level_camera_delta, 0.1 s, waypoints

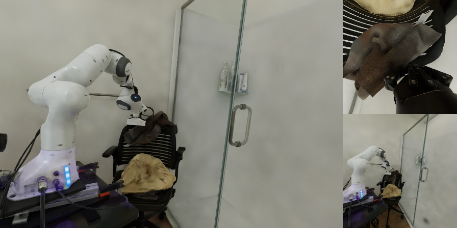R -263 295 1425, -8 70 71, -100 -3 -9, 0. Camera 518, 1 12 99, 100 -7 0

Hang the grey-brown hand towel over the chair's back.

R505522486497502497501
